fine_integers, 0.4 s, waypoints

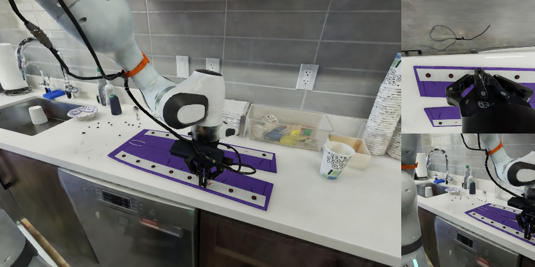R 452 -209 27, -4 0 -100, -17 99 0, 13. Camera 28 -467 481, 74 47 -49, 55 -84 1
45154,-20914,2727,2661,-30937,5,1312

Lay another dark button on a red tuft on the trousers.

47142,-21763,2866,2961,-31259,41,0
